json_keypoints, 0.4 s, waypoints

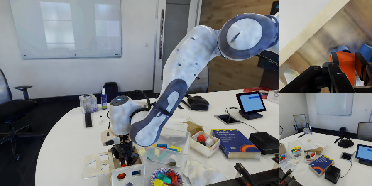R 433 486 91, 11 -9 -99, -70 -72 -1, 28. Camera -152 610 667, 89 -28 -35, -29 -96 2
{"arm": {"points": [420.0, 497.0, 209.4, 450.2, 503.7, 91.0, 416.6, 469.1, 90.3]}}

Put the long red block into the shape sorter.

{"arm": {"points": [420.4, 496.6, 203.9, 455.4, 507.8, 85.6, 412.7, 464.3, 84.6]}}
